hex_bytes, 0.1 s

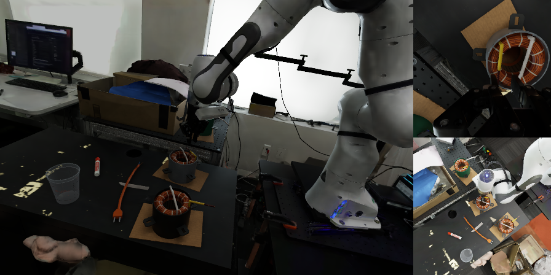R 2 397 764, -1 100 5, -78 3 -62, 27. Camera 572, 7 44 90, 99 -16 0

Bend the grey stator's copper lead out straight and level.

80380A7FC7FF7FB809B46
